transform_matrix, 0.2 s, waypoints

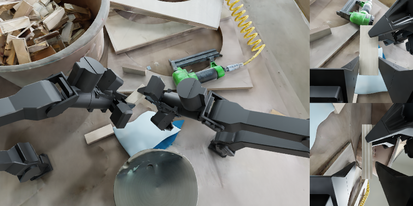R 164 -61 155, 52 77 -37, 10 38 92, 38. L 146 -10 147, 15 -70 -70, -83 -47 29, 30. Camera -105 -52 715, 38 -6 -92, -12 -99 2
right matrix: -0.846 0.101 0.524 0.164 0.520 0.376 0.767 -0.061 -0.119 0.921 -0.371 0.155; gripper: 0.038
left matrix: 0.530 -0.835 0.150 0.146 -0.544 -0.470 -0.695 -0.010 0.651 0.287 -0.703 0.147; gripper: 0.030

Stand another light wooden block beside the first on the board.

right matrix: -0.846 0.101 0.523 0.165 0.518 0.383 0.765 -0.058 -0.122 0.918 -0.376 0.153; gripper: 0.003
left matrix: 0.530 -0.834 0.150 0.146 -0.544 -0.470 -0.695 -0.010 0.651 0.287 -0.703 0.147; gripper: 0.020
